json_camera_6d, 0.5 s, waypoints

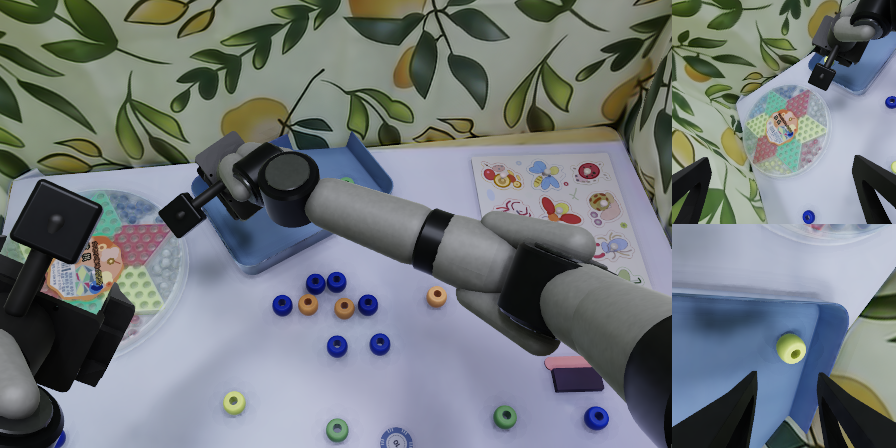R -146 -47 909, -25 17 95, -61 -79 -2, 38. L -225 39 517, -8 -36 93, 87 43 24, 89. Camera 827, 0 -53 -85
{"right": {"position": [-0.146, -0.047, 0.909], "rotation": [-0.748, 0.590, -0.305, -0.614, -0.789, -0.022], "gripper": 0.038}, "left": {"position": [-0.225, 0.039, 0.517], "rotation": [0.486, -0.828, -0.281, 0.871, 0.429, 0.242], "gripper": 0.089}}

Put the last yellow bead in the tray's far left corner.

{"right": {"position": [-0.126, 0.114, 0.795], "rotation": [-0.776, 0.542, -0.321, -0.614, -0.765, 0.193], "gripper": 0.040}, "left": {"position": [-0.225, 0.039, 0.517], "rotation": [0.486, -0.828, -0.281, 0.871, 0.429, 0.242], "gripper": 0.089}}
